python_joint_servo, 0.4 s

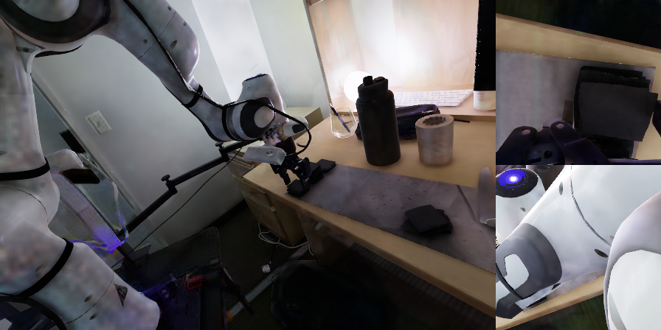R joints 15 30 12 -124 -14 154 4, 492 266 30, 0 0 -100, -54 84 0, 66. Camera 387 -373 457, -1 91 -42, 91 -17 -38
arm.servo_j([0.260, 0.531, 0.215, -2.167, -0.252, 2.683, 0.072])
arm.gripper.move(0.066)

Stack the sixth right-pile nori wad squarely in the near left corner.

arm.servo_j([0.254, 0.511, 0.222, -2.178, -0.246, 2.672, 0.068])
arm.gripper.move(0.088)
